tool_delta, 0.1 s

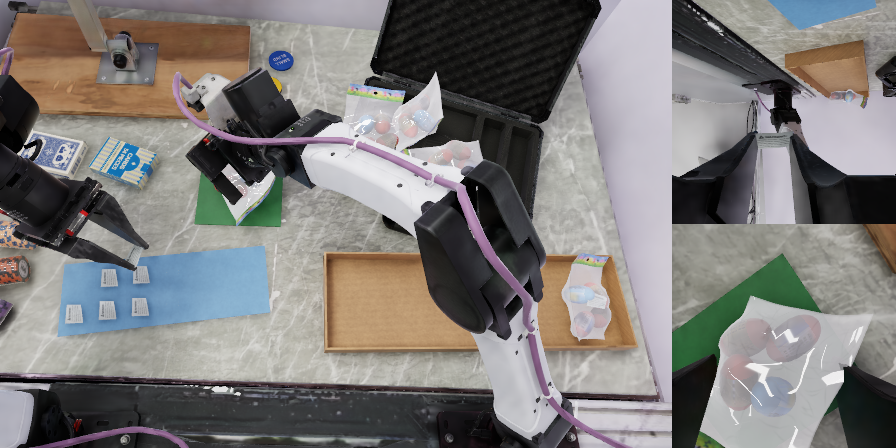R -101 662 391, -56 73 38, 56 0 83, 87. L -201 538 194, 53 82 -21, 40 -3 92, 25. Camera 707, 8 91 41, 100 -9 0

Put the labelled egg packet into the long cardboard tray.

R483494511502496500494 L500500500500500500494
